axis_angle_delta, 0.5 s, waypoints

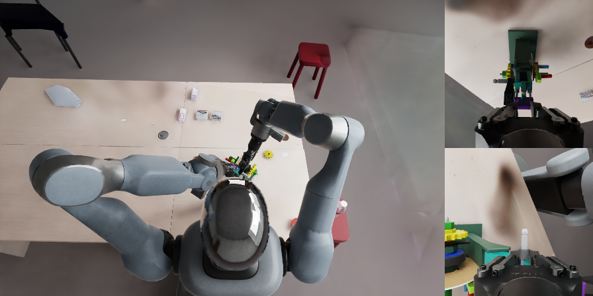R 374 -58 243, -49 34 -80, -69 41 60, 16. L 358 -12 327, 51 -35 -78, 55 83 -1, 21. Camera -116 27 1247, 52 0 -85, 2 -100 1

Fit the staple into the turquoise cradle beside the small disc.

right position: 0.0 0.0 0.0; rotation: -0.68 0.73 -0.03 0.1; gripper: 0.0
left position: 0.7 -0.5 -2.1; rotation: 0.09 -0.99 -0.12 0.6; gripper: 0.0
